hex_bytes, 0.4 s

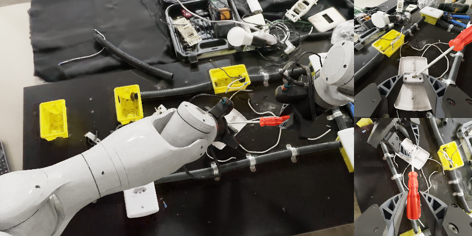R 261 719 349, -24 97 8, 15 -5 99, 26. L 124 792 373, 42 79 44, 72 0 -69, 46. Camera 860, 0 90 44, 100 0 0

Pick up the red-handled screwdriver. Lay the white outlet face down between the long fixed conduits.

78B8097A38017FA801FFF7F67F78048057F8801FFF
